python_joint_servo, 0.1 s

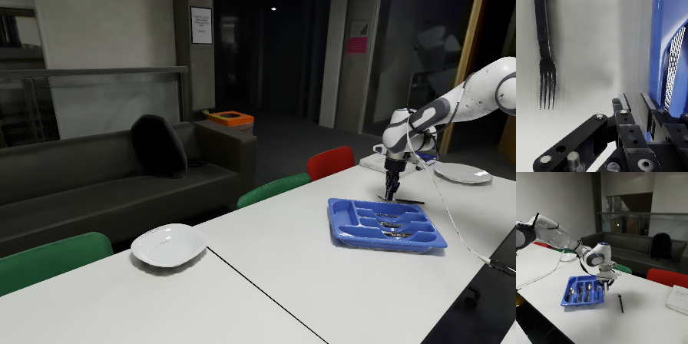R joints -20 47 -1 -86 2 133 -64, 666 -255 62, 1 1 -100, -67 74 0, 17. Camera 81 898 615, 72 -59 -37, -63 -78 3
arm.servo_j([-0.356, 0.816, -0.009, -1.495, 0.035, 2.315, -1.115])
arm.gripper.move(0.017)

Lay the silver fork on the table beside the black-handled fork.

arm.servo_j([-0.321, 0.711, -0.019, -1.644, 0.028, 2.358, -1.068])
arm.gripper.move(0.018)
